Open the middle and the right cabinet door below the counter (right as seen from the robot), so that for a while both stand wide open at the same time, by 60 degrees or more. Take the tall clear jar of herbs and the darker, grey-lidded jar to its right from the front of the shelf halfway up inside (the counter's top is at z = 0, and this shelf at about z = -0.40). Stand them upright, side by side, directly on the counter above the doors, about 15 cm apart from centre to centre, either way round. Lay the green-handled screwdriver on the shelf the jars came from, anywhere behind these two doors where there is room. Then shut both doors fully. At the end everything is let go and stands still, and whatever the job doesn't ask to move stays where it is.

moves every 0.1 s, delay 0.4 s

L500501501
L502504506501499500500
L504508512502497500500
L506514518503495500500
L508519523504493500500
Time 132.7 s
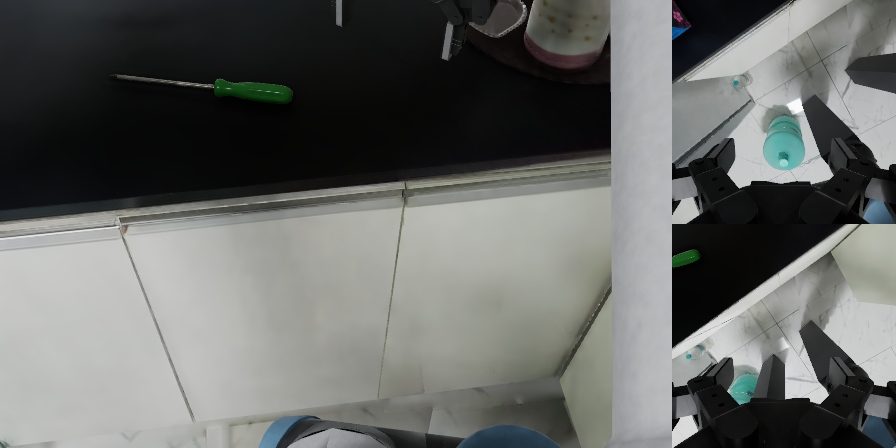C552 R513598373500600500589500455085 L407601340498600498591501459085

L511524528505492499500
L513528532505490499500
L516531534506489498500
L518534536506488498500
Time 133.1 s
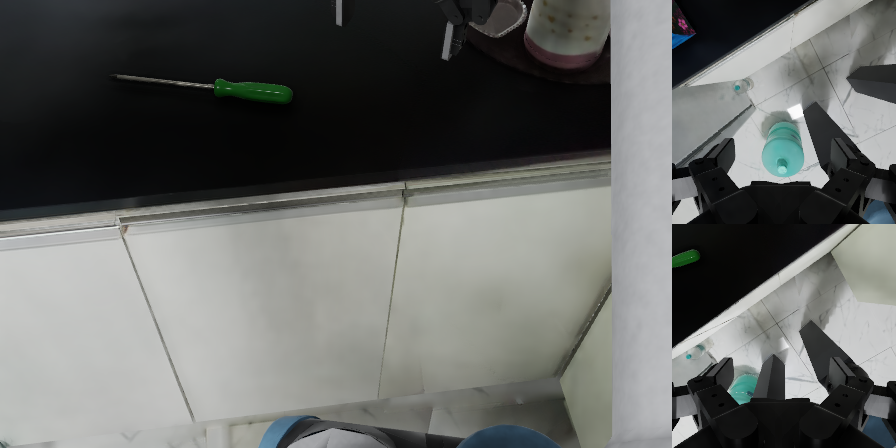C552 R513598373500600500589500455085 L408603345499600502593502463085

L520537536507487497500
L522540536508486496500
L524542534509485495500
L526543532508485494500
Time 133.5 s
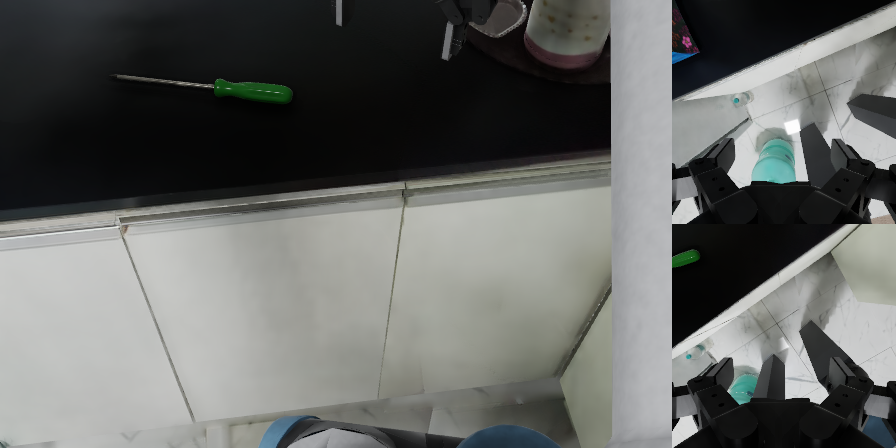C552 R513598373500600500589500455085 L413613357500600509597502475085

L527543529508485493500
L527543525508485492500
L528543521508484491500
L528541516508484490500
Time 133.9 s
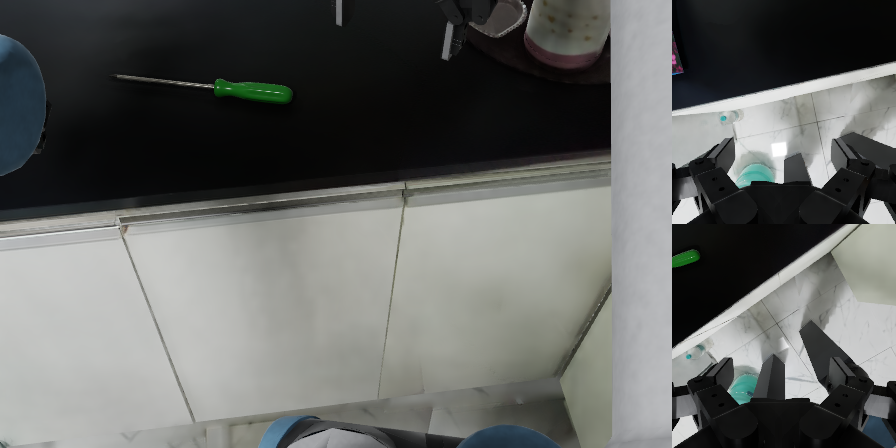C552 R513598373500600500589500455085 L422626370503598521600498493085

L528540512508484489500
L526538507507485488500
L525536503506485487500
L523533499506485487500
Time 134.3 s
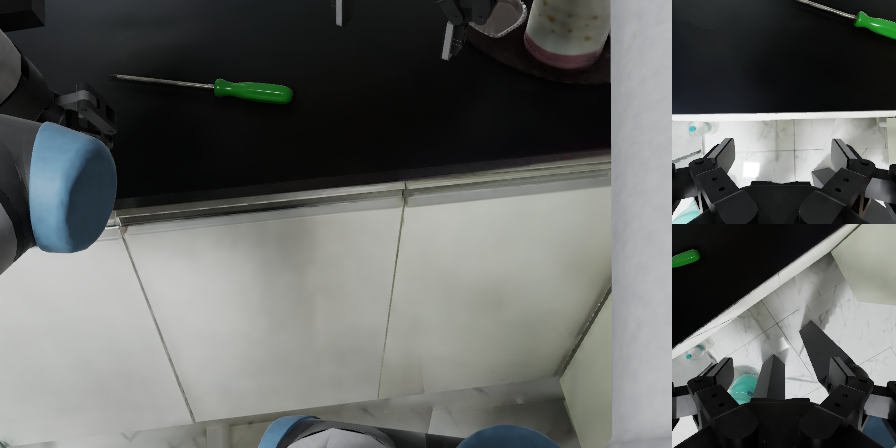C552 R513598373500600500589500455085 L432641380508594533598487512085

L522530495506486487500
L520526492505487487500
L518523489504488486500
L515520487503489486500
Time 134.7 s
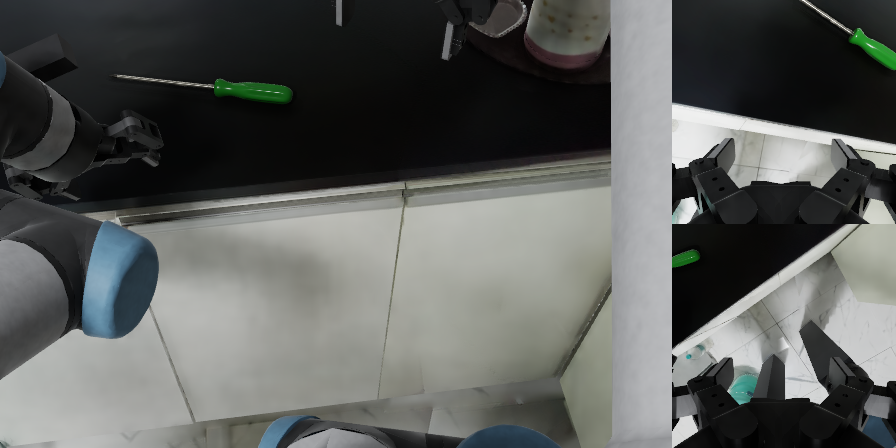C552 R513598373500600500589500455085 L442654383515589544591470529085

L513517485503490486500
L511514484502491487500
L510511484502492488500
L508509485501493489500
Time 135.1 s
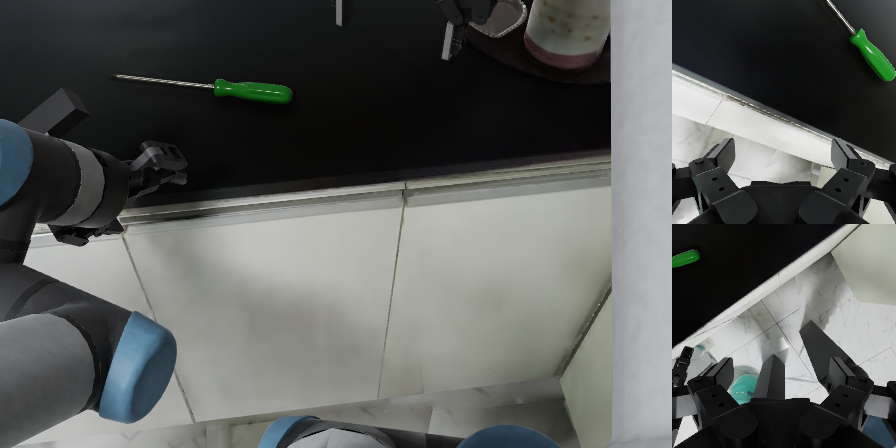C552 R513598373500600500589500455085 L449662380522582553578452541085

L506507485501494491500
L504506487500495492500
L503504489500496494500
L502504492500497495500
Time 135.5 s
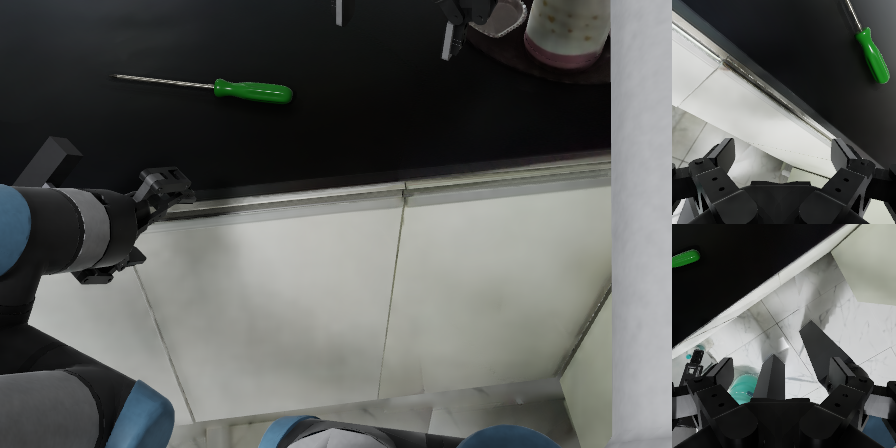C552 R513598373500600500589500455085 L453666375529575559564439547085

L501503493500498497500
L500503496
L500502497
L500502499
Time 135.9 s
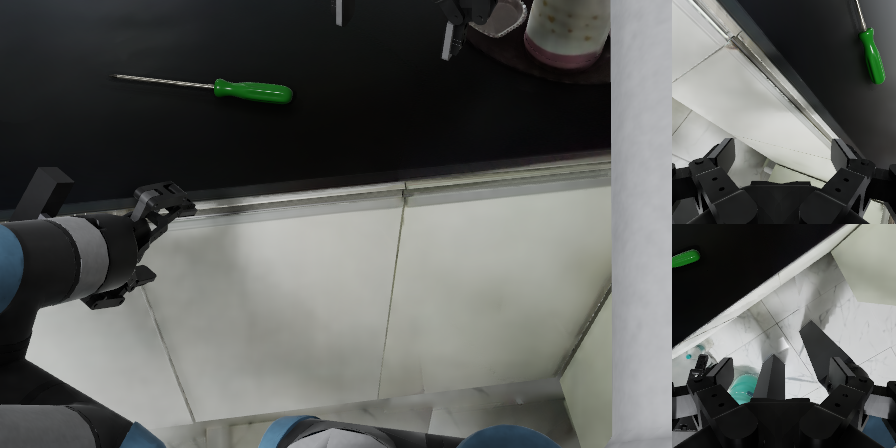C552 R513598373500600500589500455085 L454667371533572562554432550085

L500502499
L500502499
hold
L500500500
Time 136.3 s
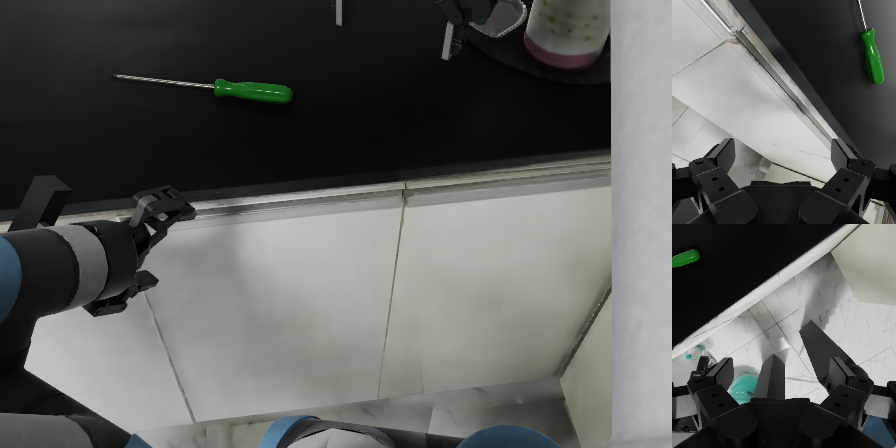C552 R513598373500600500589500455085 L455667370534571562552431551085

L502500504501500499500
L506499510503499497500
L510498516505498496500
L512498520506498494500
L514499523507498493500
L515500525508497492500
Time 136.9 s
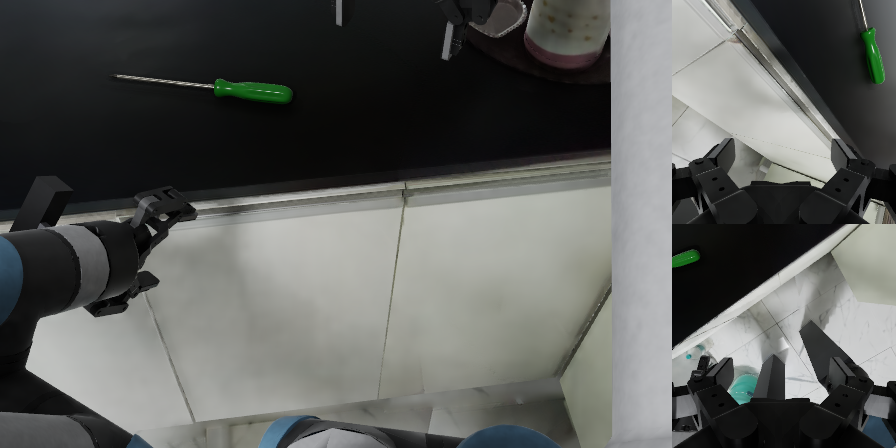C552 R513598373500600500589500455085 L455668371534570562551431550085

L515501525509496491500
L515503524509497490500
L514506522509497489500
L513509519510497489500
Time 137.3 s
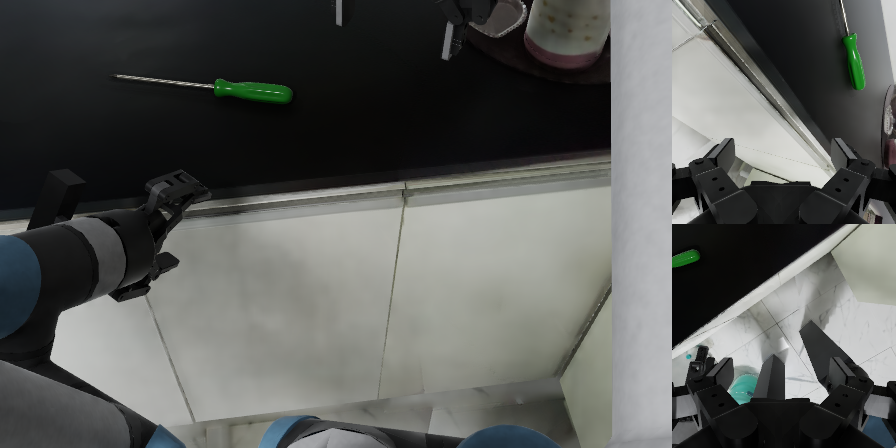C552 R513598373500600500589500455085 L460667378537562569545423546085

L511511516510497489500
L509513511510498489500
L506513507509498488500
L504515502509498488500
